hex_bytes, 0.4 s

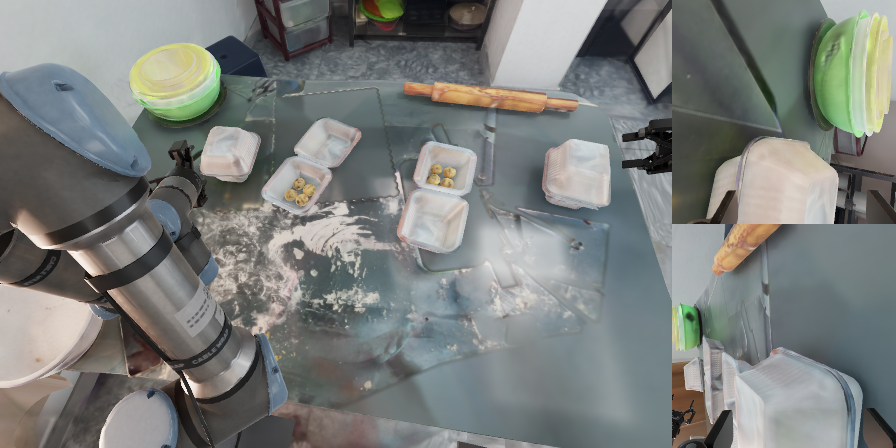R 634 675 567, -82 49 29, 46 87 -17, 88. L -386 651 565, -14 48 86, -8 -88 48, 87. Camera 781, -6 86 50, 100 6 0

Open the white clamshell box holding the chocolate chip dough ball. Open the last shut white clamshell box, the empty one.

86B85C89F80080080001184C7619017FE7BB826008
